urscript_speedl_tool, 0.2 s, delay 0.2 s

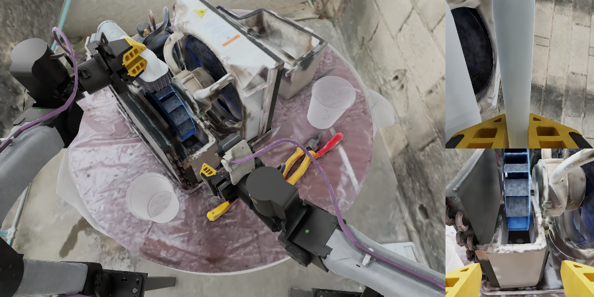R -31 516 226, -60 31 74, 78 0 62, 59. L -186 397 416, 82 1 57, -10 -98 16, 8. Camera 736, -4 90 43, 100 5 0

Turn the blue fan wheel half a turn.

speedl(in_tool([-0.005, 0.001, 0.003, 0.00, -0.02, 0.00]), a=5) # right
rq_move(95) # right
speedl(in_tool([-0.003, -0.002, -0.001, 0.00, 0.00, 0.00]), a=5) # left
rq_move(255) # left
